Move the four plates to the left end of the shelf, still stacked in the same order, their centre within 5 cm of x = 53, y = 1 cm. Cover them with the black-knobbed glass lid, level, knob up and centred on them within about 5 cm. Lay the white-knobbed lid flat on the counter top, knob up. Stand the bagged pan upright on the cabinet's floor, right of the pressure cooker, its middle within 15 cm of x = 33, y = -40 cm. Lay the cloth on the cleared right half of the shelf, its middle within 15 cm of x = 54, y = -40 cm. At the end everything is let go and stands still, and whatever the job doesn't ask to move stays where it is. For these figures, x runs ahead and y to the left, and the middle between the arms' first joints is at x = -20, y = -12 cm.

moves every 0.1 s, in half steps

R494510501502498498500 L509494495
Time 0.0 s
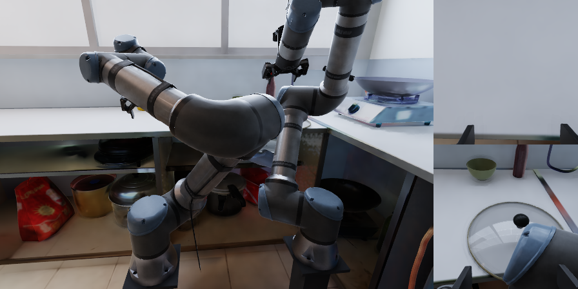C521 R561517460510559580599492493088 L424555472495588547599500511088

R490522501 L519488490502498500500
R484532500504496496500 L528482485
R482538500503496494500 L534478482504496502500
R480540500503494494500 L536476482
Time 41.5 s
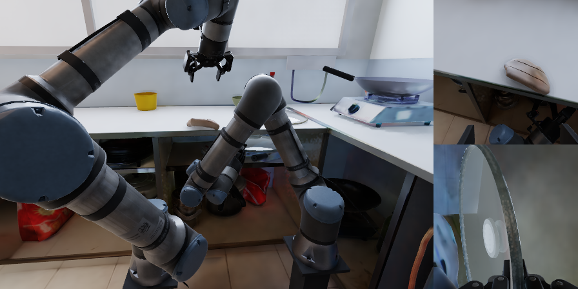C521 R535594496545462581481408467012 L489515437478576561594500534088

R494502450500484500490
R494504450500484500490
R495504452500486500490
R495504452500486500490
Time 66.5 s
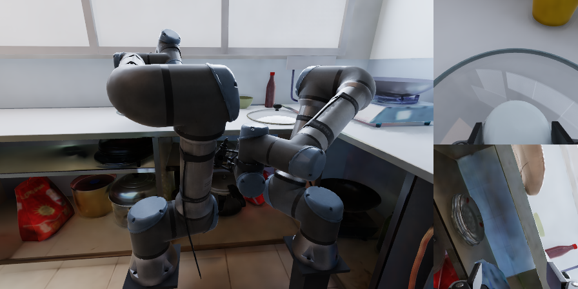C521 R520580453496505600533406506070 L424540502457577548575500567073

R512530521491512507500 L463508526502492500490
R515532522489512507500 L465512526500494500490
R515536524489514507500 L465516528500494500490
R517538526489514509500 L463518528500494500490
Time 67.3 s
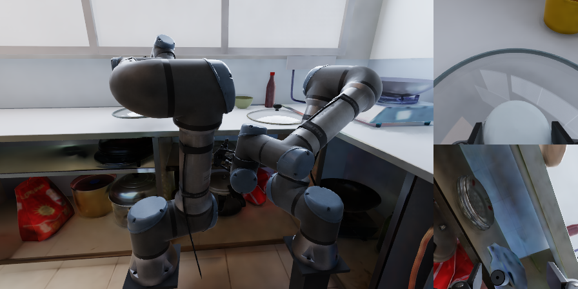C521 R524588459506514599540409510070 L415543508455577545571500570073

R515530522491512507500 L478522519
R515532524491514509500 L478526519
R517534524489514509500 L480530518
R515534524489514509500 L482532518
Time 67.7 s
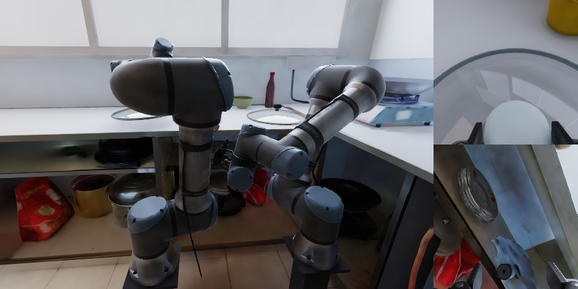C521 R525591462511518598543411511070 L413545510455577545571500571073

R515534524491514509500 L482530516
R513530523491512507500 L484528516
R512528521493512507500 L485526514
R510524519493510507500 L487524512
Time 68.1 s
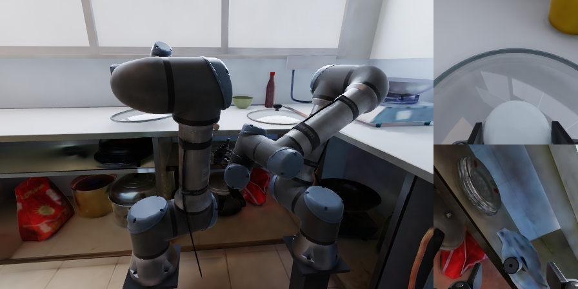C521 R527595465516522596547413513070 L411549512455577545571500571073

R510522517495510507500 L489522511
R510520515495508507500 L491522509
R508520513494508505500 L491520509
R507518511494506505500 L493518509
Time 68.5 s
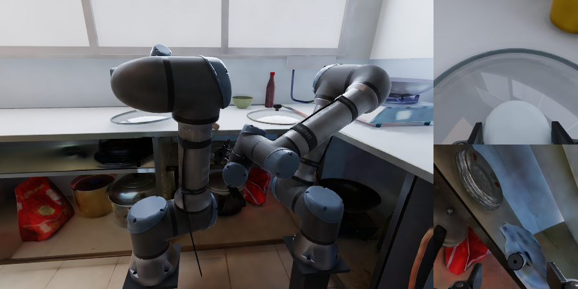C521 R528598467519525595550414513070 L410551513455577545571500571073

R507516511496506504500 L493516507
R505514509496506504500 L493516507
R505512509496506504500 L493514507
R505512507496506502500 L495514507
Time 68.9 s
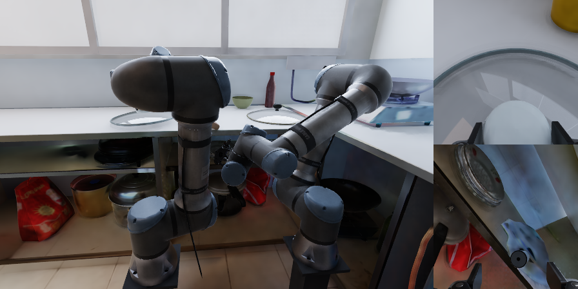C521 R529600468521527594552416513070 L409553514455577545571500571073

R505510507 L494512505
R505510507 L496510504
R505508506498504502500 L496510504
R503508506 L496510504
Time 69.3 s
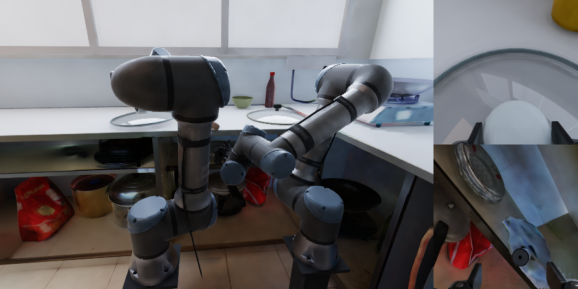C521 R530601468522528593553416513070 L409554515455577545571500571073

R503508506 L496510504
R503508506498502502500 L496508502
R503508506 L496508502
R503508506498502502500 L496508502
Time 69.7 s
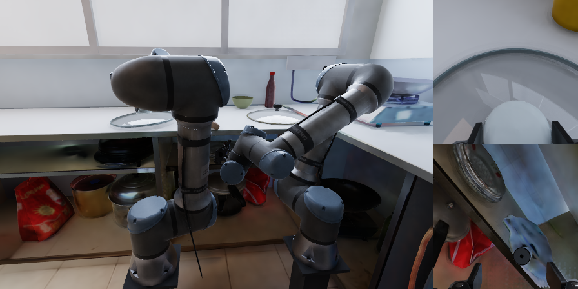C521 R530602469523529593554417513070 L408555515455577545571500571073

R502506504 L496508502
R502506504498504502500 L496508504
R502506504 L496508504
R503506506498504502500 L496510504
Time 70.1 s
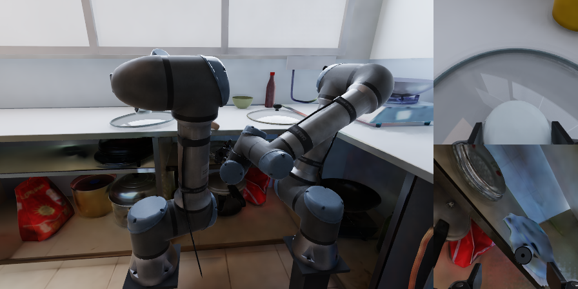C521 R530602470524529593554417513070 L408555516455577545571500571073

R502506504 L498508502
R502504502 L498508502
L498506500
L500506500
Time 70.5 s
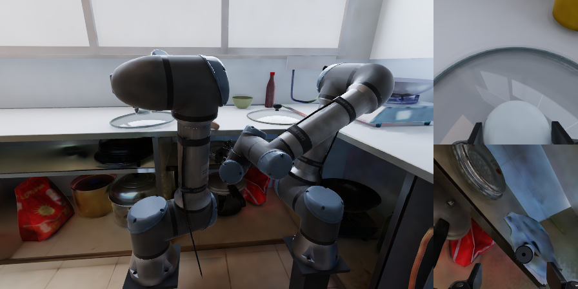C521 R531603470525530592555417512070 L408556516455577545571500571073

L500504500
hold
hold
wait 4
L500500500500498500515
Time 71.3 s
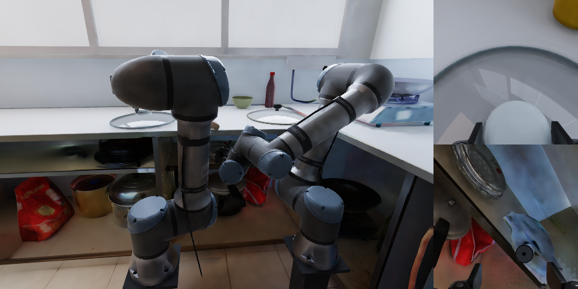C521 R531603470525530592555417512070 L408556516455577545571500571073

L500500500500498500515
L500500500500498500515
L500498500500500500515
L500498500500500500515
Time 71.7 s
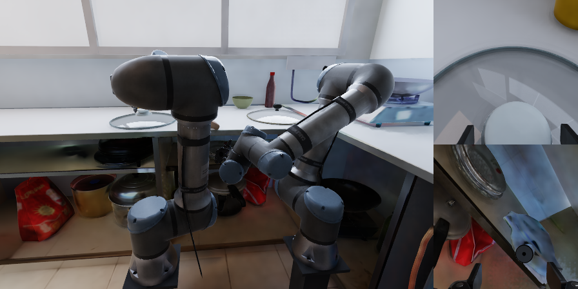C521 R531603470525530592555417512070 L407556516454577545570500571088

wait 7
R503502506500502496500 L504490496
R505504511499504492500 L507478493
R510504517498504486500 L511468489
R512506519496506484500 L513460486
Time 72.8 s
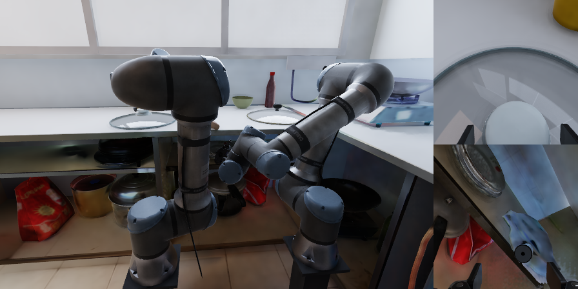C521 R531603471526530592553416512070 L408555515455577545570500571088

R514506520496506482500 L515456486
R510504515496506486500 L513466488
R510504515498506486500 L515464488
R510504517498506486500 L515464486
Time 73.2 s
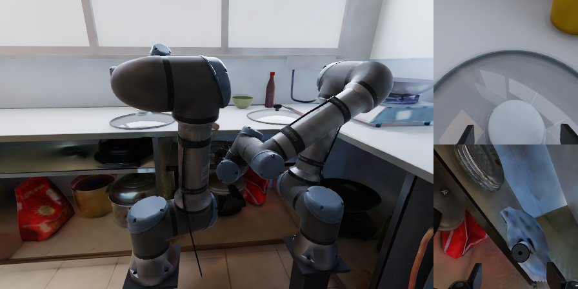C521 R533604473531529591547413512070 L410550514455577545570500571088

R512506519498506484500 L516462484
R514506520496508484500 L518458482
R514506520496508482500 L520458482
R512506515496506486500 L517466486
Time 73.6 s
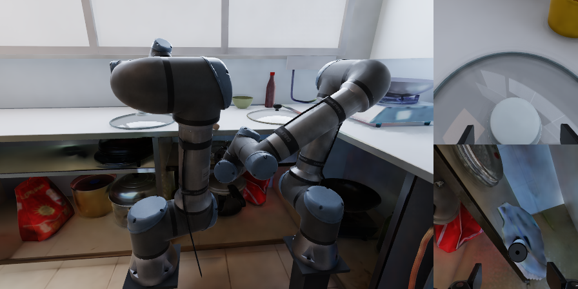C521 R535604475535528589542410512070 L412545512455577545570500571088

R510506515496506486500 L518468484
R510506517496506486500 L520470484
R512506519496506484500 L524468481
R512506521496508484500 L526466479
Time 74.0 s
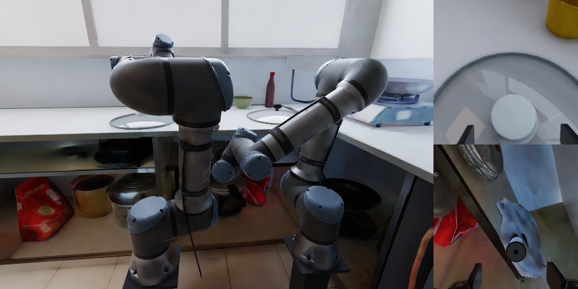C521 R536605477539527588536408512070 L414542510455577545570500571088

R514506520496508482500 L528466477
R512504517496506486500 L522472481
R510504515497506488495 L524474479
R510504513497506488495 L526474479
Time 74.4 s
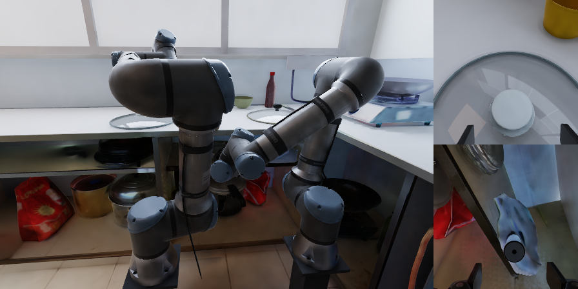C521 R538606479543526587531406513070 L417539508455577545570500571088

R510504513497506488495 L530474476502500502500
R510506515495506489490 L531472474
R510506515494506487500 L533472474
R510506515494506487500 L533472474
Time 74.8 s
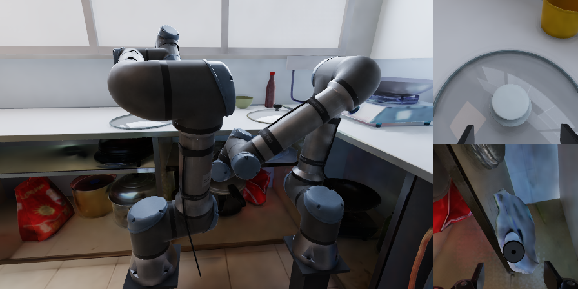C521 R539606481547525585526404514063 L420535505454577545571500571088

R510506515494506487500 L531474474
R510504515495506489500 L531474474
R510504515495506489500 L533474474
R510504515495506489500 L533472474500502500500
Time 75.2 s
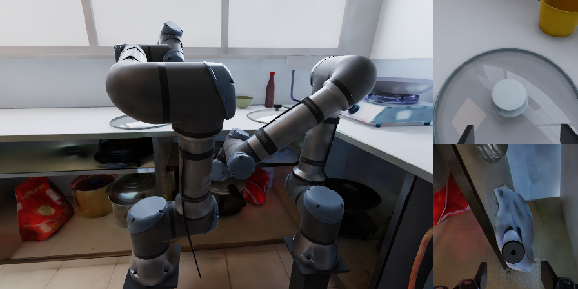C521 R540607483550524583521404515060 L424532502454576546571500571088

R510506515495506489500 L533472472
R510506517494506487500 L533472472
R510506517494506487500 L533472472
R510506517494506487500 L533472474
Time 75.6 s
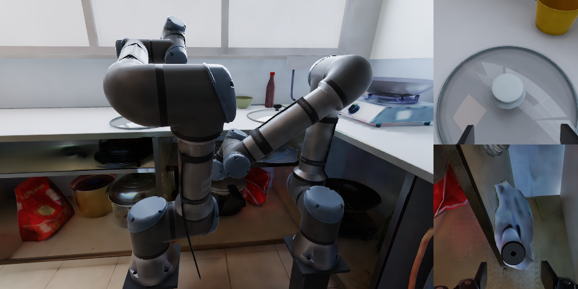C521 R542607485553523581517403517060 L428529498455576546571500570088

R507504511497504490500 L533472474
R505502507497504494500 L533472474
R502502504 L533472472
L533472472
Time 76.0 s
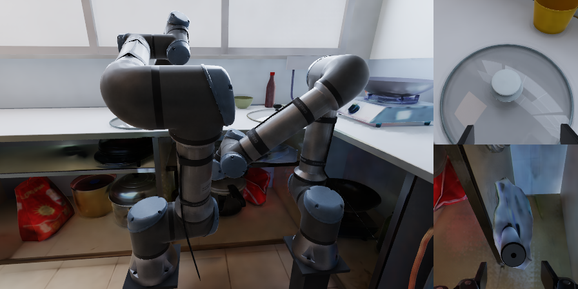C521 R542608486555523580514403518060 L432526496455576546571500570088

L533472472502502500500
L533472472
L531474474
L531474474
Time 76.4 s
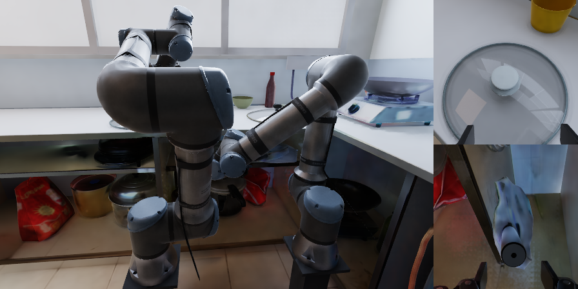C521 R542608486556523580514403518060 L436523492455576547572500570088

L531472474
L531472472
L531472472500502502500
L533472472
